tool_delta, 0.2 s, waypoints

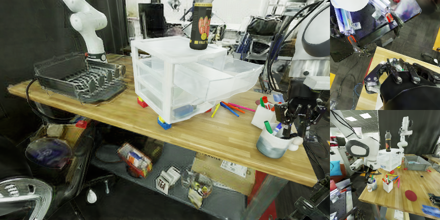R 413 331 376, -1 93 -36, -100 1 5, 35. Camera 450, 1 56 83, 100 -2 0

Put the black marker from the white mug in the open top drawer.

R499504511500501496501
